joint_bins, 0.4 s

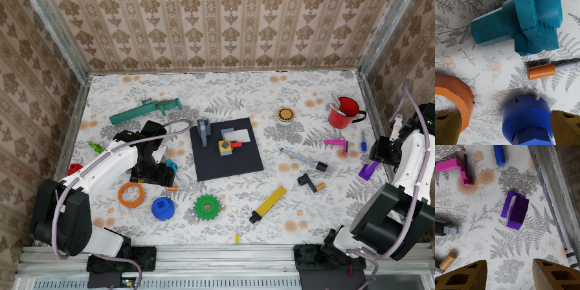R joints -38 80 70 -64 -5 -14, 245 -463 164, 25 -9 -96, -36 -93 0, 34. L joints -25 82 54 -60 0 -12, 220 215 80, 2 -2 -100, -16 -99 2, 68. Camera -161 0 965, 50 2 -87, 0 -100 -2

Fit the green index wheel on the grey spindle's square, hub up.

128 128 128 128 128 128 95 84 145 144 131 127 110 186
